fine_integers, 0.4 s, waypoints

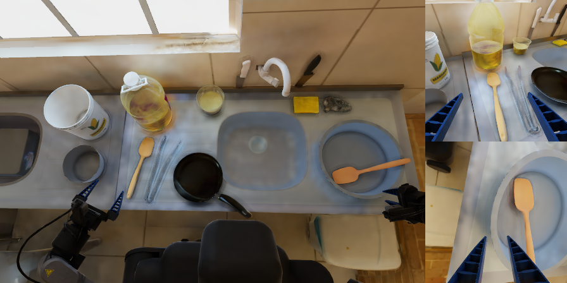R 237 -564 105, 29 22 -93, 90 26 34, 32. L 244 418 166, 89 -36 -26, -37 -93 0, 101. Camera 150 -15 1054, 29 7 -95, 2 -100 -7
23709,-56409,10491,17627,24137,5427,3154,24372,41751,16591,22881,-4452,17449,10100

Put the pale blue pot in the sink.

23287,-56518,10374,17645,24168,5526,3222,24372,41751,16591,22880,-4452,17449,10100
